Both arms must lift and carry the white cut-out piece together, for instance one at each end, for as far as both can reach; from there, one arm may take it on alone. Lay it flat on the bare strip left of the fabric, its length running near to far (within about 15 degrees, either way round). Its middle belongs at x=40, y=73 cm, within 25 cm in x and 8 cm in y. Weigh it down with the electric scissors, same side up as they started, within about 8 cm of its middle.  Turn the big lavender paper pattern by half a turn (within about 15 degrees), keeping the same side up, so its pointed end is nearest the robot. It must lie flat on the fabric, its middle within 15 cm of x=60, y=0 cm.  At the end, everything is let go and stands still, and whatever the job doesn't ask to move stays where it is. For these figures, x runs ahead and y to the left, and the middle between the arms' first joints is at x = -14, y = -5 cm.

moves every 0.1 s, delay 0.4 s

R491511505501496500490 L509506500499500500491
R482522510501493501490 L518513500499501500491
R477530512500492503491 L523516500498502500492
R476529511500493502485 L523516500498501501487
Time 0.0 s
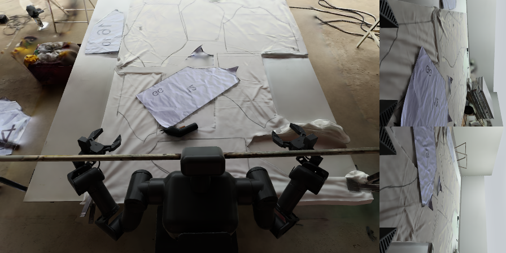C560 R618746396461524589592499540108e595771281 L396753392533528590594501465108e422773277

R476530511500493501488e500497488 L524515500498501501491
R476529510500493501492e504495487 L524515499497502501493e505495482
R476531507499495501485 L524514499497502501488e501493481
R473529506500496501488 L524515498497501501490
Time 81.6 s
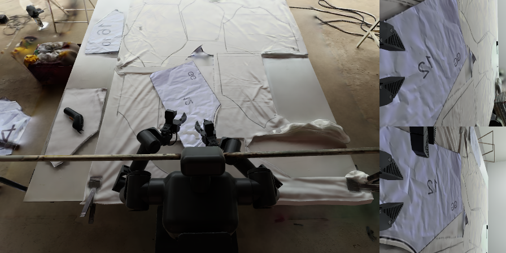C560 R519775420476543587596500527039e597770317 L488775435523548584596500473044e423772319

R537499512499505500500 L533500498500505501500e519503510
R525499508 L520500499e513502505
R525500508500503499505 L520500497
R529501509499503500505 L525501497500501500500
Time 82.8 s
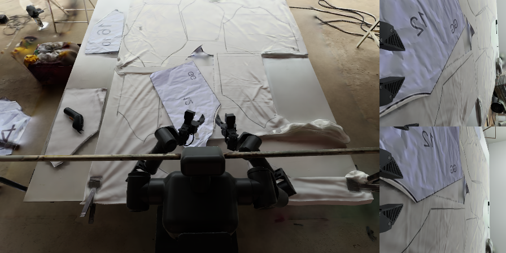C560 R552774431487545588599500514043e609765311 L516775431531548582594501465044e439774327

R536500512499505499500 L529505488
R524499508500503499500 L520505490499499499500e505498505
R520498506500502500500 L513506493e499497507
R519500505499502500500e500500499 L511506495499499501500
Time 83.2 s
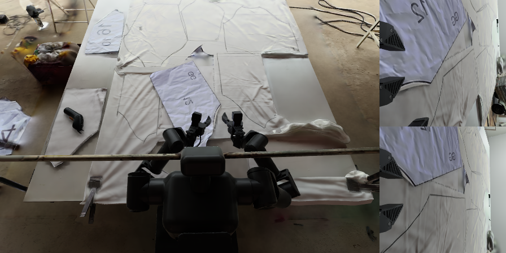C560 R564774435492546588600500509043e613763311 L527776428529549583594501467044e444774328

R520499506500503500500e499501499 L513506494
R515499505 L511504495
R512500504500502500500 L507504496500499500500e496496507
R511500503 L506503496e493495510
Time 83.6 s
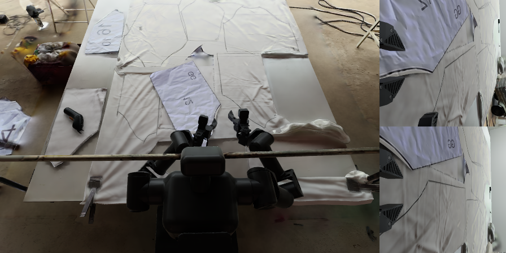C560 R572774438495547588600499506043e615762310 L532778425528550582595500468044e447774329

R508500503 L504503498
R507499502 L504502498
R507499502499501500500 L503502499500499500500
R507499502 L504502499e496495509
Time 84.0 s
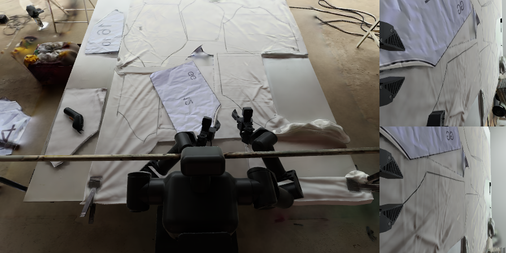C560 R576774439497546589600500504043e615761310 L536779424527550582595499469044e448774330

R508499503 L504503498e494494511
R506499502 L501502500
R503499501
hold
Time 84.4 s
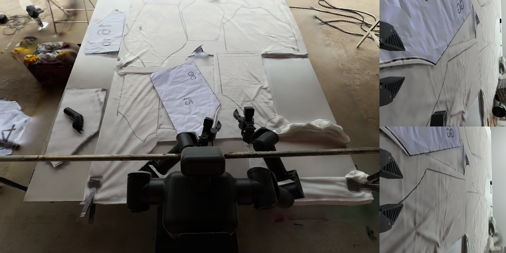C560 R578774440497547588600500503043e616761310 L538780423527550582595498469044e448773331

hold
hold
L498508500500499501500
L497514500
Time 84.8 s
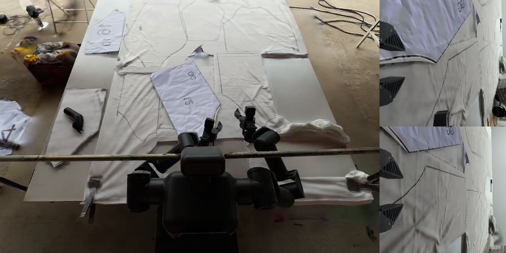C560 R579774440498547588600500503043e616760311 L539780423527550583595500469044e446772333

L497517499499499500500
L498514500
L499511500e492497504
L498509500e491495507
L498506501
L499505500
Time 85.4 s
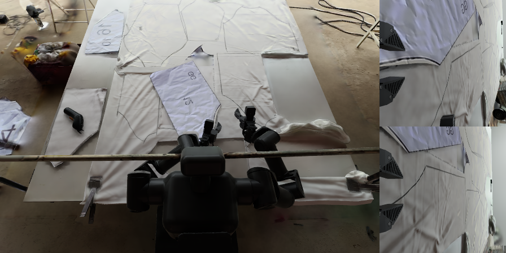C560 R580773440498547588600500503043e616760311 L538785423526550583596499471044e445772332

L500506499
L500507500
L500506499e496497505
L499503499500499500460e496496505
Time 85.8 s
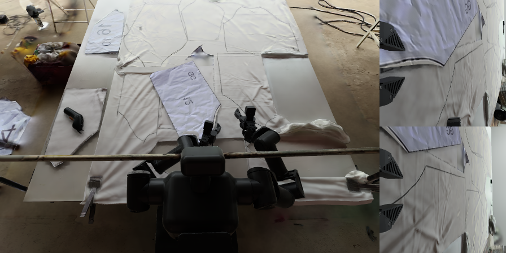C560 R580773440498547588600500503043e616760311 L537787423526550583596499471044e443772333

L499502500500500501460
L501503499500500501465
L501503499500500501484
L500503499499500500492
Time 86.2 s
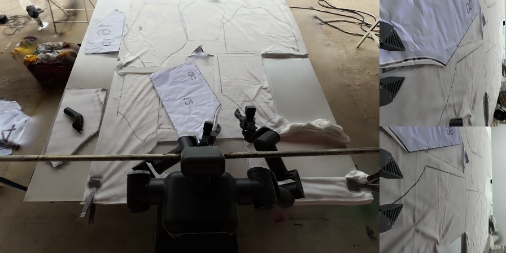C560 R580773440498547588600500503043e616760311 L537789423525550583596499472026e442771334

L500502499499500500492
L500502499500500500492
hold
hold
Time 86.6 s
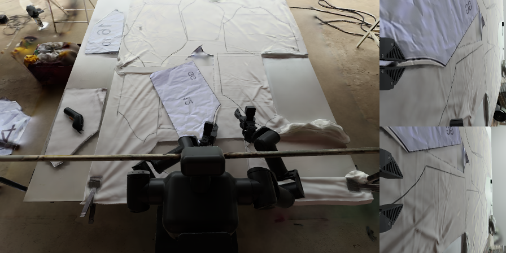C560 R580773440498547588600500503043e616760311 L537789423525550583596500472009e442771334

hold
hold
L489494493499507500492
L478487486499514500492
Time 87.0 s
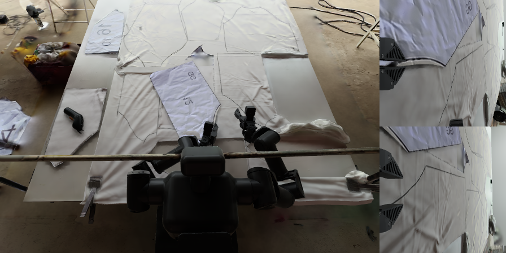C560 R580773440498547588600500503043e616760311 L537789423525549583596500472009e441771334

L480487492501509501492
L480489492502509500492
L479489485502514499492
L468490486502515500492
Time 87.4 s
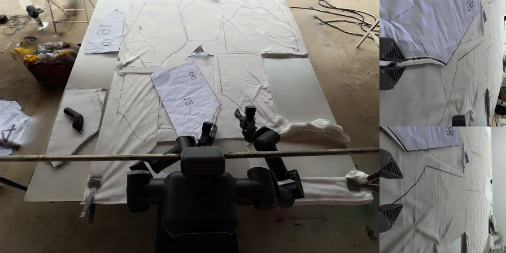C560 R580773440498547588600500503043e616760311 L534788419534552579592499462009e434769334

L472489486502516499492
L471489492503516499492
L470490497503515500492e462474487
L468491501502515500492e467474487
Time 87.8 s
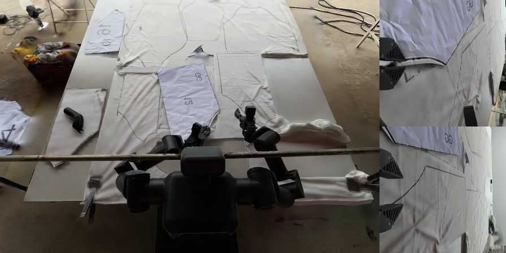C560 R580773440498547588600500503043e616760311 L523788412549552570582499443009e414761330

L468491502502515499492
L465493505502515500492
L465494505502515500492
L466493506502515500492
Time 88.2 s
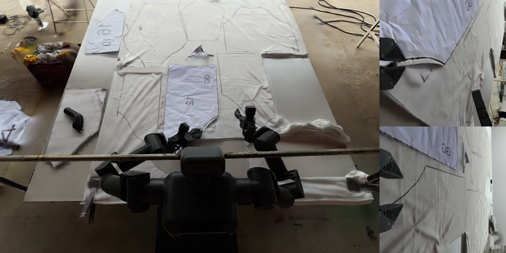C560 R580773440498547588600500503043e616760311 L514787408564551558568499426009e400752326

L466494505502515500492
L467494506502515500492
L468497506502515500492
L469497510502515500492
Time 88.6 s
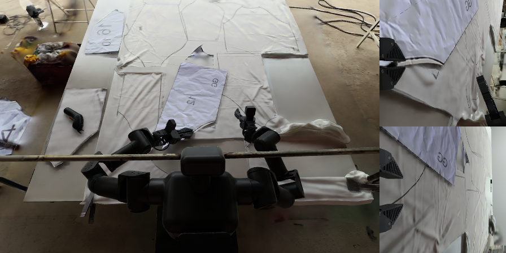C560 R580773440498547588600500503043e616760311 L500787408576551541548498413009e391742323

L469498514502515500492
L473498518502514500492e515511518
L477499518502511500492e517512519
L482496517502509499492
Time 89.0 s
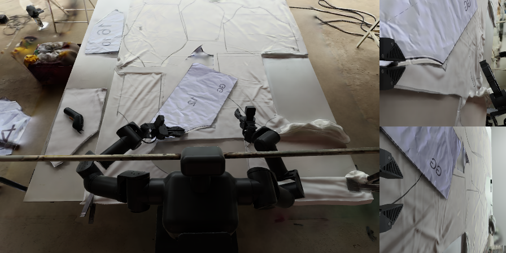C560 R580773440498547588600500503043e616760311 L487787408583551522526498404009e390739324

L490495512502505499492
L494495511502503499492
L494497508501505500492
L493497509501505500492
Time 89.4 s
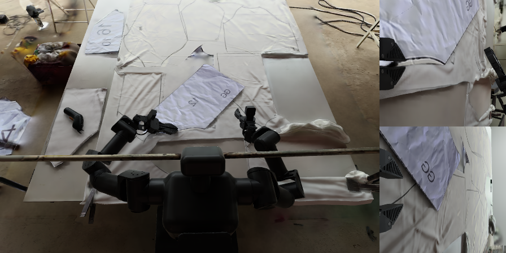C560 R580773440498547588600500503043e616760311 L477788412586551506508498400009e394742330

L494496508502504500492
L495497507502503500492
L497497506502503500492
L498497506501503500492
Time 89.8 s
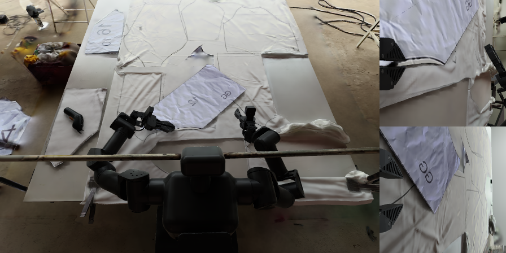C560 R580773440498547588600500503043e616760311 L474788415586550501503498400009e397743334

L498497505501503500492
L498497506502503499492
L499497504502502499492
L500497503
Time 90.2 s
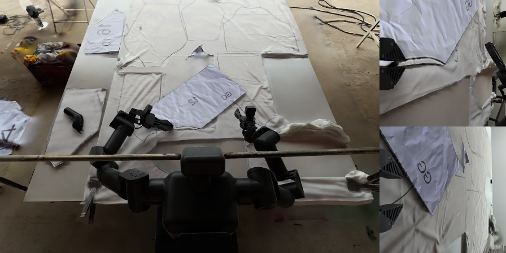C560 R580773440498547588600500503043e616760311 L472788416586551498499498400009e400743337

L501496502
L501496502
L501496502
L502496502
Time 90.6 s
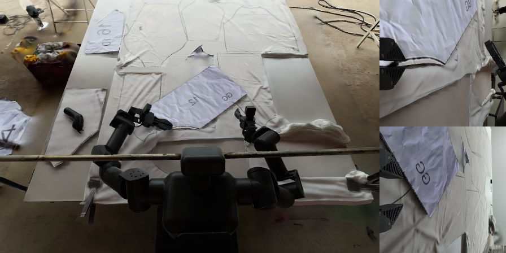C560 R580773440498547588600500503043e616760311 L471788417587550496496499400009e402744339

L502497501
L501498501
L501498501
hold
hold
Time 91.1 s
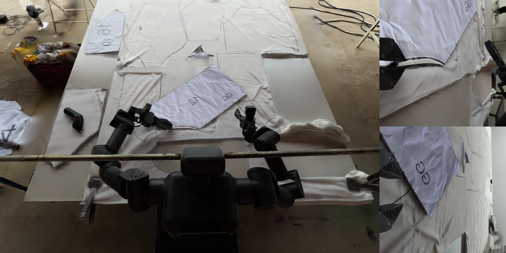C560 R580773440498547588600500503043e616760311 L471788418587550496496499400009e402743339

hold
hold
L500500500500500501528
L500500500500500500528
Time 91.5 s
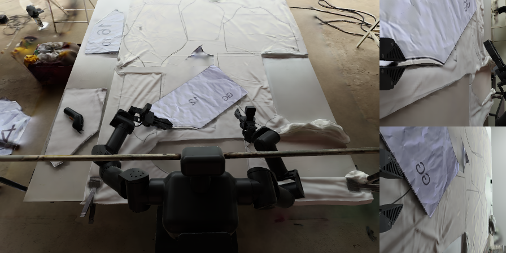C560 R580773440498547588600500503043e616760311 L471787418587550496496500400010e402743340

L500500500500500500523
L499501500500500500509
hold
hold
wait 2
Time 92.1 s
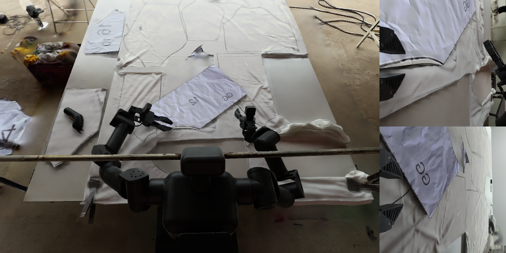C560 R580773440498547588600500503043e616760311 L471787418587550496496500400034e402743340

L498485498500500499500
L497470497499500497500
L491463494500500496505
L487465491501500496505
L486477490
L490489492
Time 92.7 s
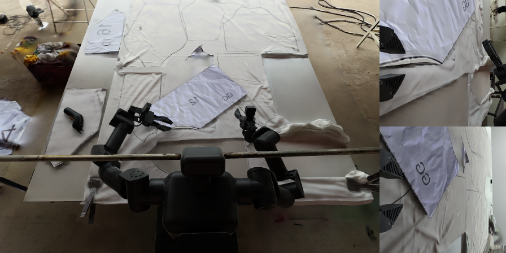C560 R580773440498547588600500503043e616760311 L470782417587548496496499400035e400742338

L493494493
L494495494
L495495495500500499500
L496496496e499502496
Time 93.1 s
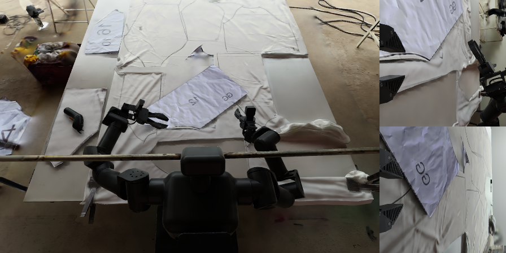C560 R580773440498547588600500503043e616760311 L466772414589545496496500400039e395738335

L496497497
L496496497
L497496497
L496497498
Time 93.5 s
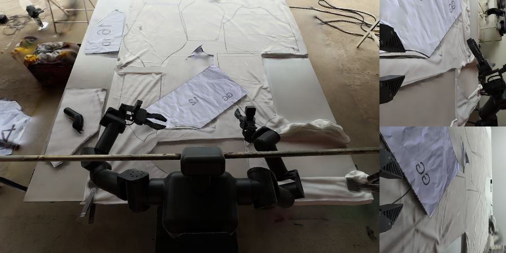C560 R580773440498547588600500503043e616760311 L463771412589545496496500400039e393737332

L498498498
hold
hold
hold
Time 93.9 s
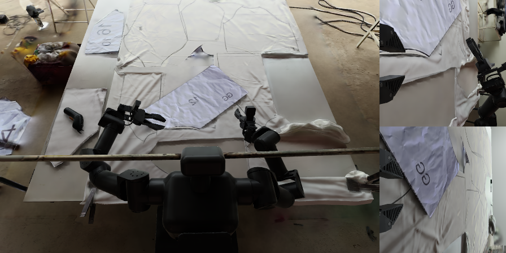C560 R580773440498547588600500503043e616760311 L462770411589545496496500400039e393738332

hold
hold
hold
hold
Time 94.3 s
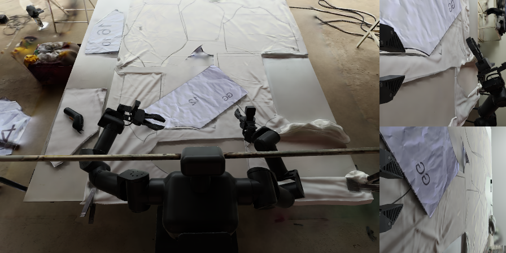C560 R580773440498547588600500503043e616760311 L462770411589545496496500400039e392737331

hold
hold
hold
hold
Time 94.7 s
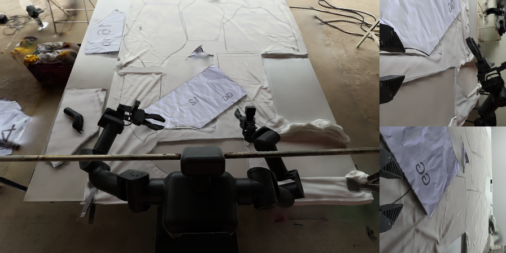C560 R580773440498547588600500503043e616760311 L462769411589544496496500400039e392737331

hold
hold
hold
hold
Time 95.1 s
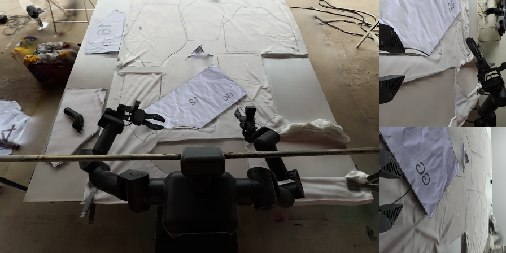C560 R580773440498547588600500503043e616760311 L462769411589544496496500400039e392737331

hold
hold
hold
hold
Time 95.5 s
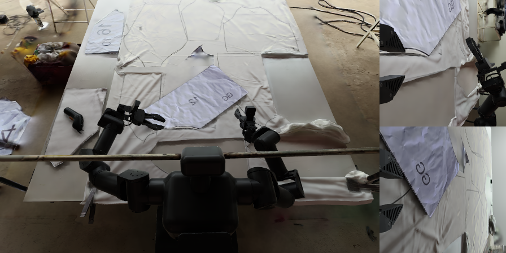C560 R580773440498547588600500503043e616760311 L462769411589544496496500400039e392737331

done
